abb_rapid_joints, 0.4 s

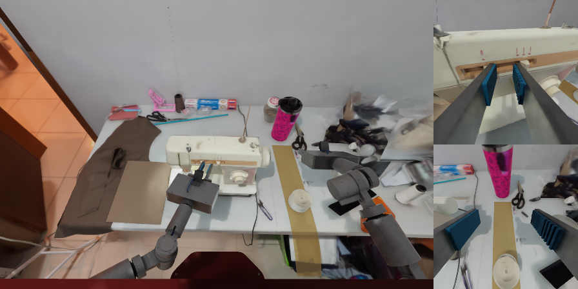R joints 113 -89 72 78 -7 -54 -157, 507 -363 230, 72 1 -69, -2 -100 -3, 74. L joints -79 -100 143 -70 101 38 -98, 432 39 244, 91 -29 -28, -30 -95 1, 23. Torso joints 360. Base. Camera 59 1 889, 59 0 -81, 0 -100 0
T_ROB_R: MoveAbsJ [112.6,-88.6,71.9,77.6,-6.8,-54.5,-156.7], vmax, fine, tool0;
T_ROB_R: g_MoveTo 74.0;
T_ROB_L: MoveAbsJ [-79.1,-100.1,143.0,-70.3,101.4,37.7,-98.2], vmax, fine, tool0;
T_ROB_L: g_MoveTo 22.5;
Set_torso [360.1];
Set_base [0.0,0.0,0.0];

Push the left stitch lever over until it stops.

T_ROB_L: MoveAbsJ [-78.7,-98.8,143.5,-70.9,102.7,37.9,-99.7], vmax, fine, tool0;
T_ROB_L: g_MoveTo 23.4;
